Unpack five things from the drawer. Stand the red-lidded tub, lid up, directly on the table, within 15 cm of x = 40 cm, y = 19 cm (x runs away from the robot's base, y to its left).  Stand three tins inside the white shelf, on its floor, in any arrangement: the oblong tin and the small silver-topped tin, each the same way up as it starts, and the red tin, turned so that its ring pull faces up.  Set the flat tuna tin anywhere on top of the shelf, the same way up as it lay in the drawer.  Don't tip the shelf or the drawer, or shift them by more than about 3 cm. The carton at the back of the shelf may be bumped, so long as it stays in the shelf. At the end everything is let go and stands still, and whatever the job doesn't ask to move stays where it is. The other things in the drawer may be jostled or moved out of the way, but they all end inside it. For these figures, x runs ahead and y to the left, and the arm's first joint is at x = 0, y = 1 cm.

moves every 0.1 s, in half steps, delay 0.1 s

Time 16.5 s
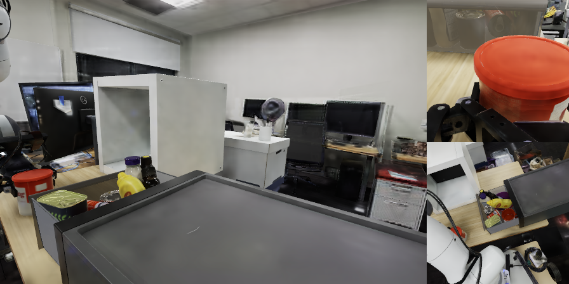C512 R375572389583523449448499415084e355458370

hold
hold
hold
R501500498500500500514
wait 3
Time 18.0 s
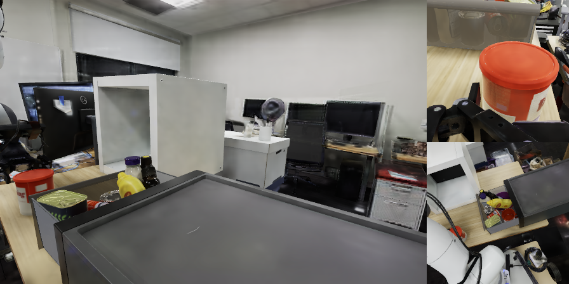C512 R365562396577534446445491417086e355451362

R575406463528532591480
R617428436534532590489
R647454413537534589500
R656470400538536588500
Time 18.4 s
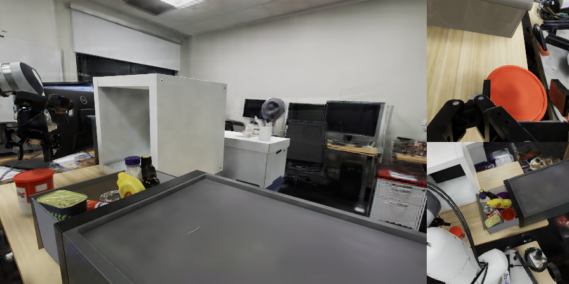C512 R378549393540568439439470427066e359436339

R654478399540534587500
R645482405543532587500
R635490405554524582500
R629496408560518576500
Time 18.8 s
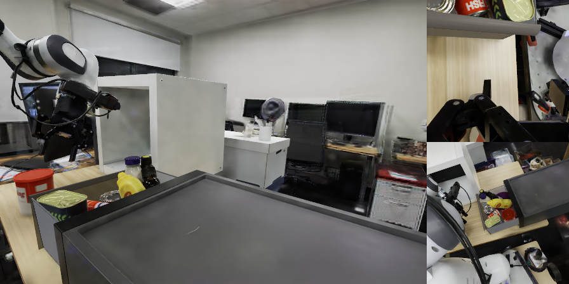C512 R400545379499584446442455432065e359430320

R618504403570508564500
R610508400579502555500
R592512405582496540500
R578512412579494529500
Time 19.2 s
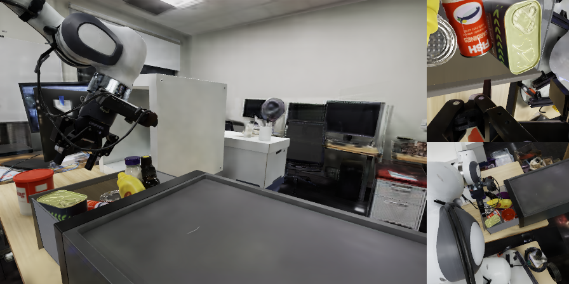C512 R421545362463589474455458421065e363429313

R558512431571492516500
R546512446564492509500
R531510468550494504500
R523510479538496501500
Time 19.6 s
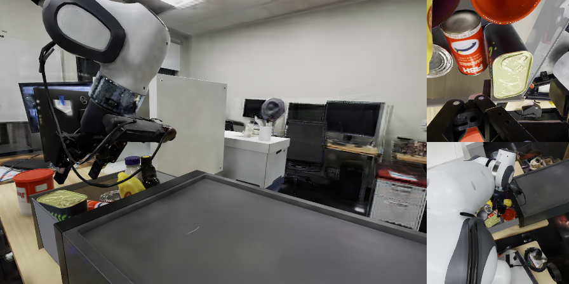C512 R430546348452588502462482409065e365429308

R515510496523498498500
R508510506514500497500
R505508511509502497500
R505508511507504497500
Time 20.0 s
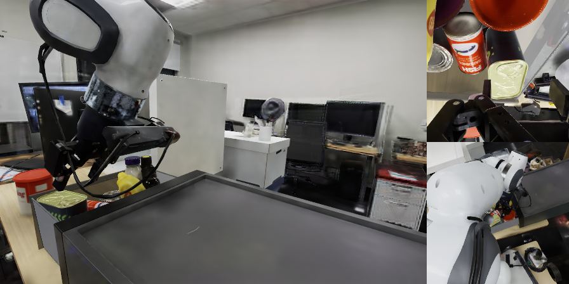C512 R432546346450586510465491407065e366429307

R505508511507504497500
R503508509505504496500
R504508505505504496500
R503506502
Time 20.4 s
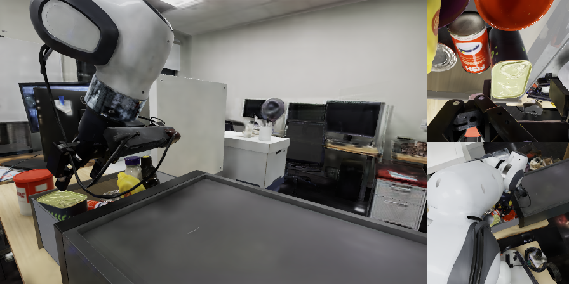C512 R433547347451586513464493407065e366430307

hold
hold
hold
R496498502
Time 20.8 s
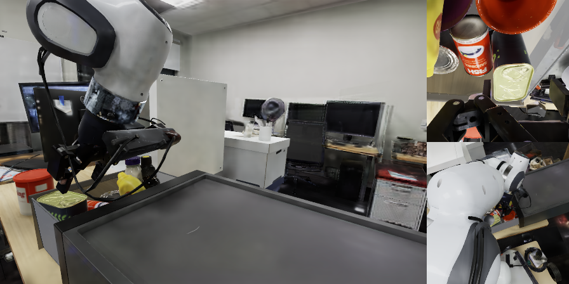C512 R433547347452586514462494408065e366430307

R496496502
R497496501
hold
hold
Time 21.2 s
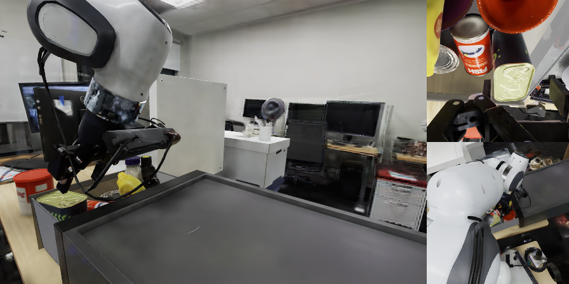C512 R433547347452587514463494407065e366429307

hold
hold
hold
hold
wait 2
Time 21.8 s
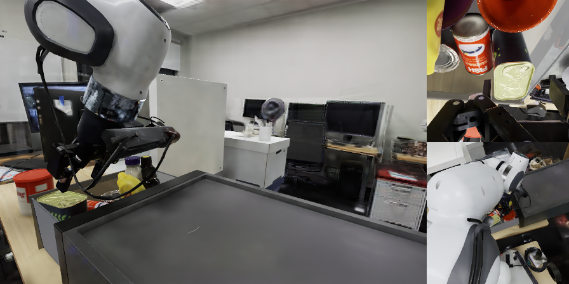C512 R433547347452587514463495407065e365429307

hold
R494518501
R489534505497500501500
R486548507
R484556509
R486554510
R491550511
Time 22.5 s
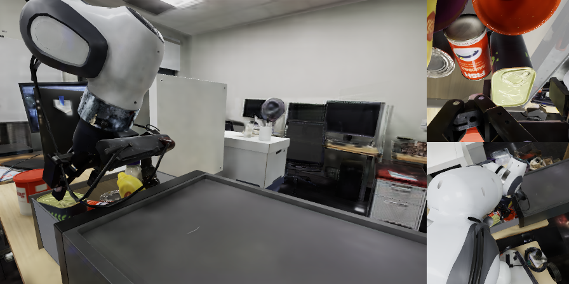C512 R430553347452587514462494408065e365429307

R492546512
R494544513
R495542511
R495540511
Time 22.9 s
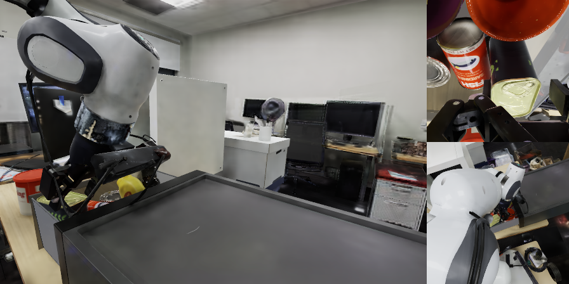C512 R428558347452587514461493408065e367430308

R498530511
R501522510
R503514509
R504512508
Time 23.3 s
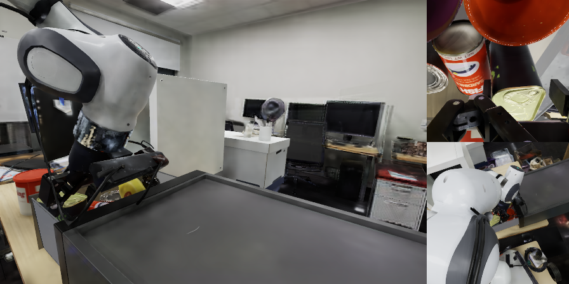C512 R427560348452587514462493408065e368430309

R506510506500496500460
R505508503500496500460
R506502502500498500460
R507500500500500500460
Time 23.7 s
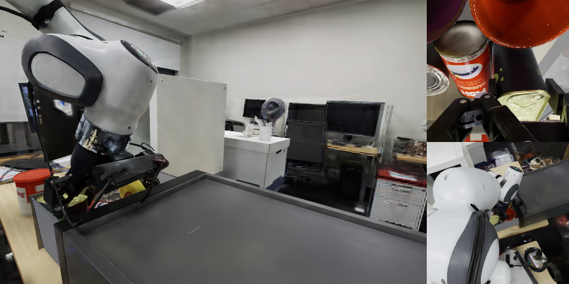C512 R427562349452587513463493407056e369430310

R506500502500500500460
R506500502500500500460
R506500502
R506500502
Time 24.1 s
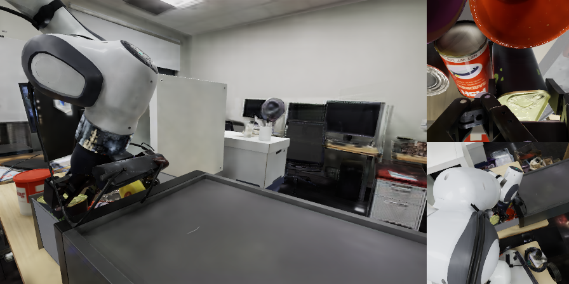C512 R427562349452587513463493407056e369430310

R506500502
R506500502
R507488497
R509476494
R511462491
R513448487
R510434485
R507420483
R504404486
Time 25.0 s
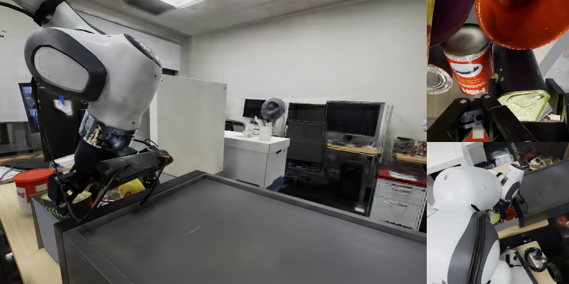C512 R430558348453587513463494407056e368430309

R503392488
R499384487
R496382485
R492398483
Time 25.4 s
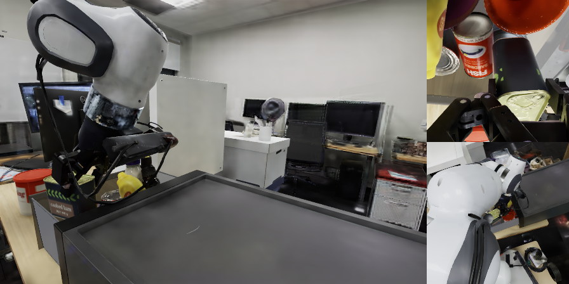C512 R432547349452587514464496407056e365429307

R489414481494502501490
R487438479493502503490
R486456478493502503490
R486466478493504503490
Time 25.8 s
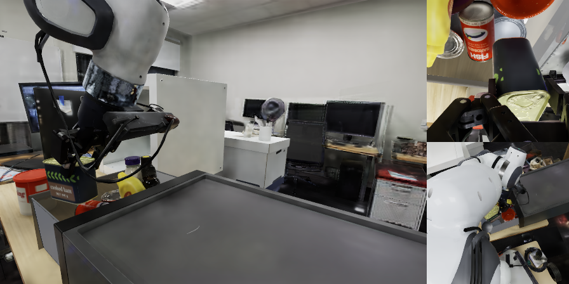C512 R432540349453587514465496407056e362429304

R487470479493504503490
R487470479493504503490
R487470479493502503490
R491472482
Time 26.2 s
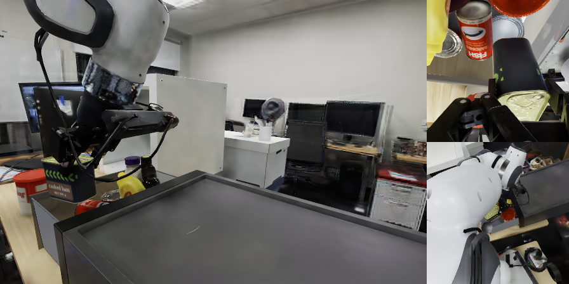C512 R431539348452587513464494407056e361429304

R493478488
R496488492
R497496498
hold
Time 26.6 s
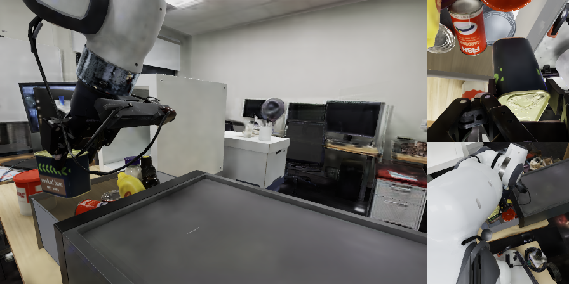C512 R431536346452587513463493407056e359429302

R498506503
R498508503
R499508502
R499508502
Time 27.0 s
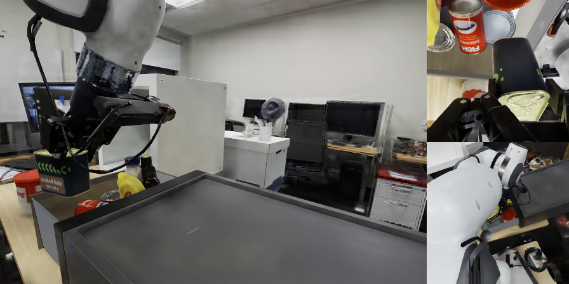C512 R430536347452587512464493407056e359429302

R500508500
R502506501
R503504499
R504504501
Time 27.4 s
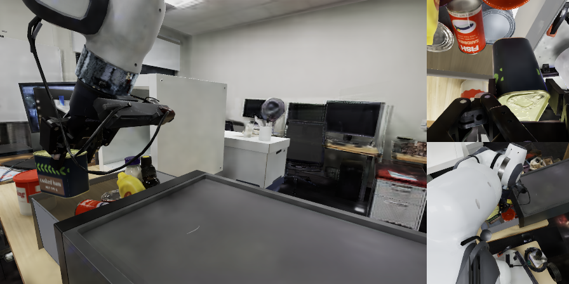C512 R430536347451587512464493407056e359429302

R504502501
R503500502
R499492519504504501490
R496482535508508506490
R483464575517520511490
R474446610523528520490
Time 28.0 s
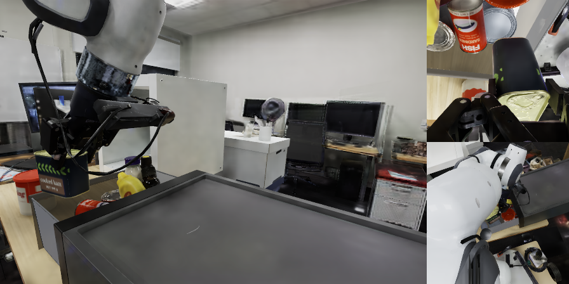C512 R429536350451585516461494408056e359429303

R465438643523540523490
R457438661523548527490
R452456672514560526490
R452474677508568524490
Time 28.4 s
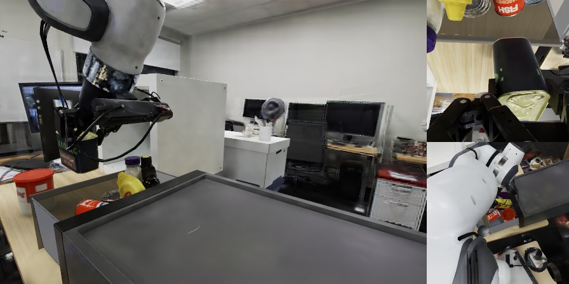C512 R425530368447578534444498417056e359429303

R451508674497578519490
R447530669489584519490
R447552659481590518490
R448564650474594517490
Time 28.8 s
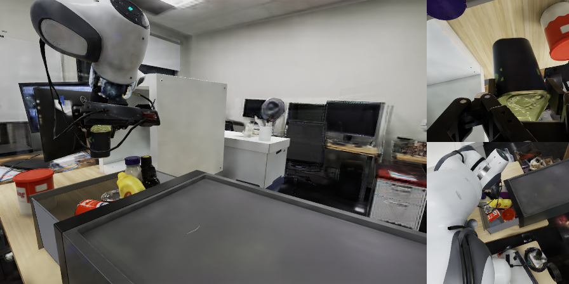C512 R420531395455574551418489443056e358429305

R452570644470596516490
R456574641467596517490
R466576638469594518490
R473580638470590516490
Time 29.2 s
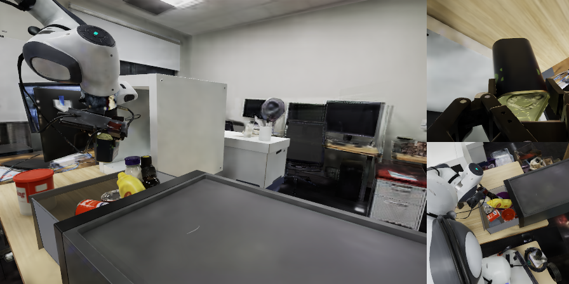C512 R411544419477581554403476495056e357429312

R504572630476582508490
R533564628481576499490
R581544612489562483490
R616530597494550472490
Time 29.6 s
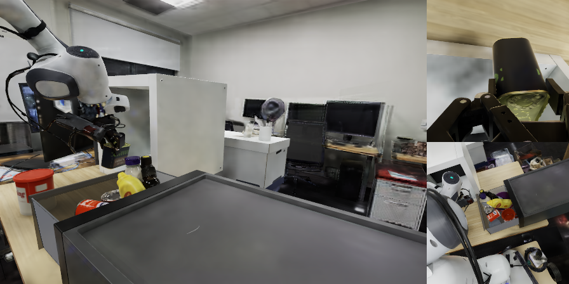C512 R411554435497588548409477535056e363431325

R628518578499536466490
R625510564502528465490
R600512559503518473490
R573516561505512482490
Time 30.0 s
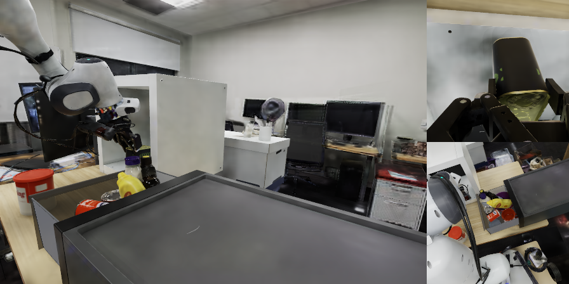C512 R427557442516588545413491549056e370435335

R544518556505506489490
R530518552506502492490
R519518539504500493490
R516516530504500493490
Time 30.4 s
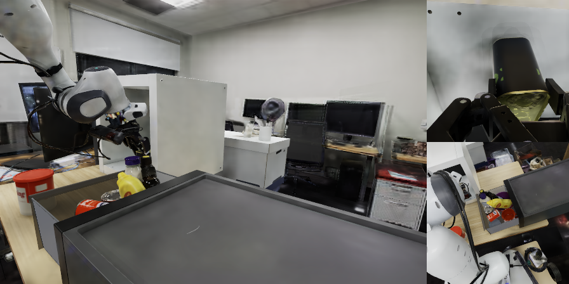C512 R433561447521587544415494552056e374439342

R512506525506500494490
R508502520506500494490
R504500515503500495490
R507500512
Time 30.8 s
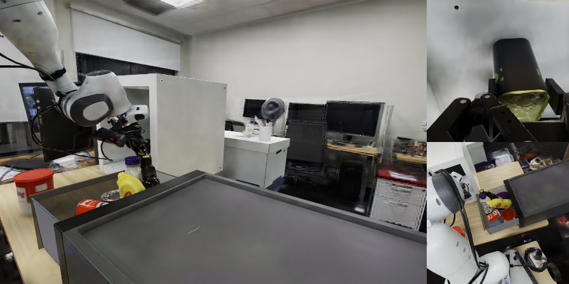C512 R434563449522587545415495552056e375440344

R505500511
R505500511
R505498511
R504498508
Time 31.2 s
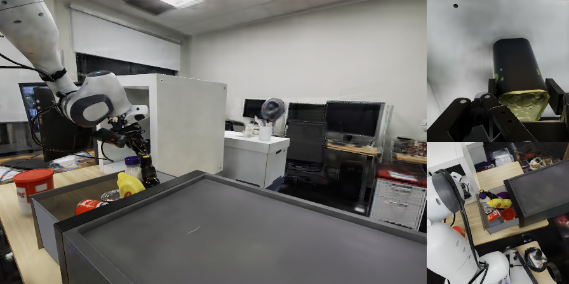C512 R434563450523586545415495552056e375440345

R504498505
R503498502
hold
hold
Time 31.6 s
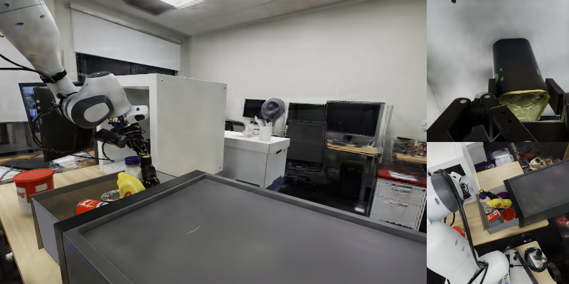C512 R435563450523586546415496552056e375441346

hold
hold
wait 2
R498496499502500501514
R498496499502500501513
